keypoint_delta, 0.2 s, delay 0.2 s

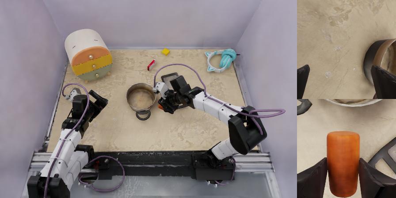R 99 878 428, -53 81 25, 42 -1 91, 43. L -247 855 418, 1 64 77, 68 -57 46, 90. Camera 974, 0 88 47, 100 0 0

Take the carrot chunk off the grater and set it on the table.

R479499445507496502461497427 L500500500
